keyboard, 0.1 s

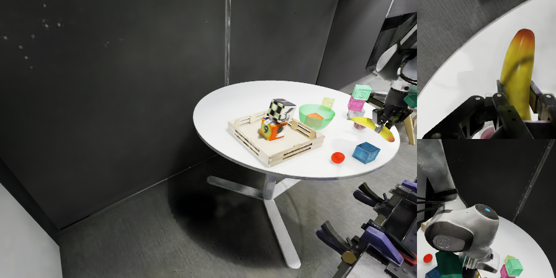R 670 448 669, 0 100 0, -100 0 -5, 31. Camera 525, -2 57 82, 100 4 0

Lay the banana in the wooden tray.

> a16 r5 s7 x31
